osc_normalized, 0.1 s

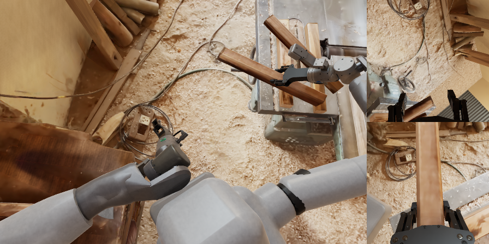R 357 -541 116, 60 36 -72, 55 -84 3, 44. L 320 -32 290, 48 -19 -86, 86 28 42, 71. Camera 118 29 1003, 27 -16 -95, -50 -87 0

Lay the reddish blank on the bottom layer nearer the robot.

[-0.216, -0.387, 0.002, -0.063, 0.026, -0.265, 1.00, 0.000, 0.000, 0.000, 0.000, 0.000, 0.000, -1.00]
